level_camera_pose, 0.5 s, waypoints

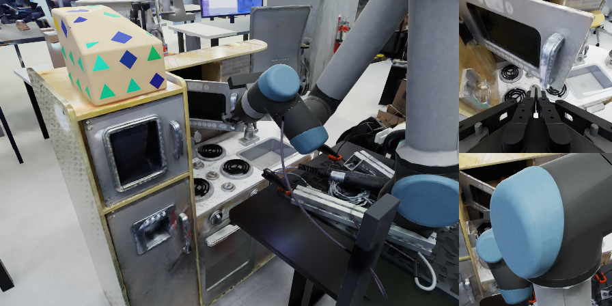R 17 385 802, -31 64 70, 91 0 40, 1. Camera 703, 0 52 85, 100 0 0
R504596451469564570591500540001

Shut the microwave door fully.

R509596477460564565585500552000
